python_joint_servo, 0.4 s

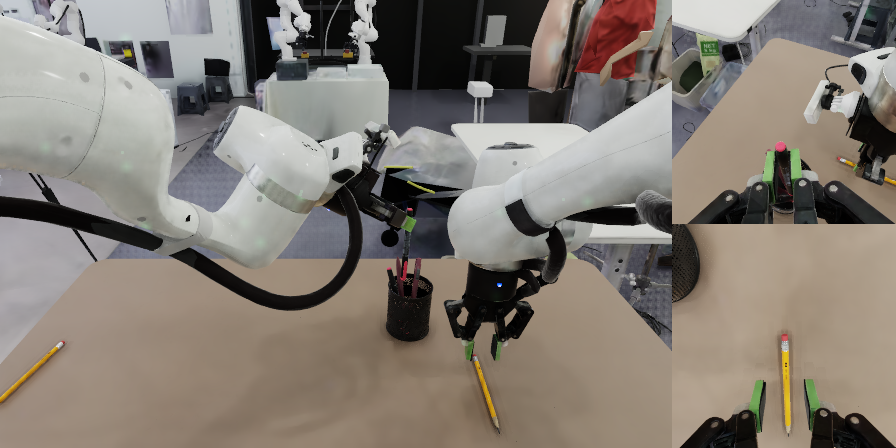R joints 5 6 13 -128 1 129 21, 484 -248 49, -10 1 -99, -3 -100 0, 34. L joints -29 21 -11 -99 -64 158 77, 605 -121 231, 31 -77 -56, -89 -44 12, 10. Camera -108 -11 593, 89 1 -46, 1 -100 -1
right.servo_j([0.084, 0.101, 0.227, -2.236, 0.018, 2.251, 0.363])
right.gripper.move(0.034)
left.servo_j([-0.509, 0.362, -0.199, -1.724, -1.123, 2.762, 1.347])
left.gripper.move(0.010)

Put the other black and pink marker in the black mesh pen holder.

left.servo_j([-0.517, 0.394, -0.204, -1.688, -1.122, 2.768, 1.359])
left.gripper.move(0.000)
